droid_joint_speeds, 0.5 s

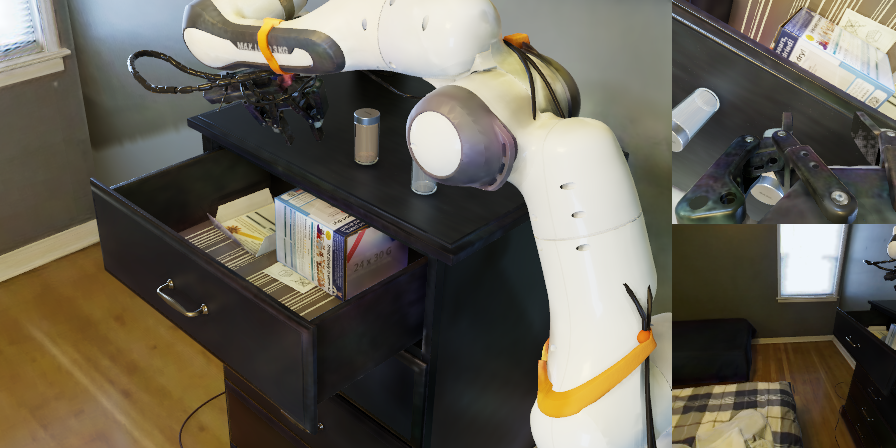R joints -2 25 3 -68 -24 85 63, 650 -103 98, -14 -38 -91, 87 39 -29, 52. Camera -290 695 678, 63 -58 -52, -68 -74 0

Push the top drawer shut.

[0.47, 0.04, 0.18, -0.30, -0.59, -0.16, -0.15, 0.68]
